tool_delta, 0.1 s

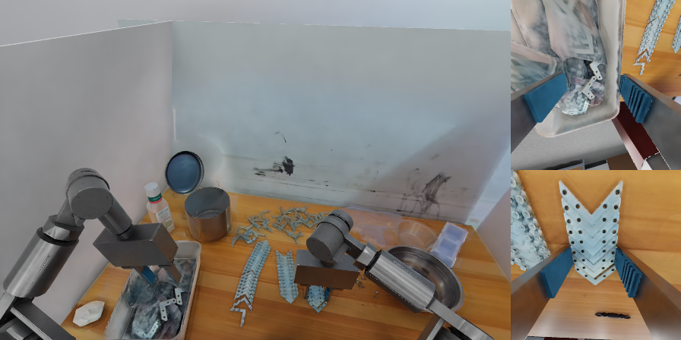R 176 679 342, 0 100 1, 99 0 -12, 49. L -219 561 321, 25 97 -3, 96 -25 -12, 63. Base. Camera 691, 0 59 81, 100 -1 0

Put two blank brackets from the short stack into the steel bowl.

R496501496499499500458 L500500500500500500501 B500500500
